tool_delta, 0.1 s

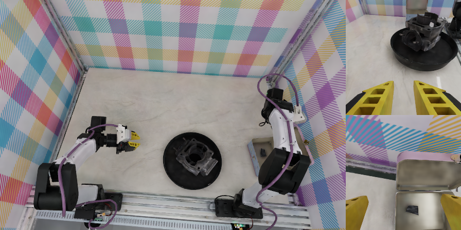R 500 821 383, 67 74 -2, 11 -13 -99, 92. L -145 868 341, 93 35 11, 12 -1 -99, 24. Camera 1000, 1 88 48, 100 -1 0

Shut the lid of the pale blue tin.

R507482500509495509501 L500500500500500500501
